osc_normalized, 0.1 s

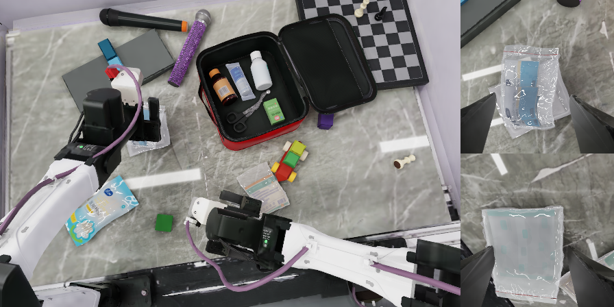R 122 -11 21, 17 39 -91, 92 -39 0, 85. L 407 183 78, 66 -18 -73, -26 -97 0, 85. Camera 146 -5 767, 20 -2 -98, -14 -99 -1

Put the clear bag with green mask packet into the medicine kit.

[0.000, 0.000, 0.000, 0.000, 0.000, 0.000, -1.00, 0.000, 0.000, 0.000, 0.000, 0.000, 0.000, -1.00]
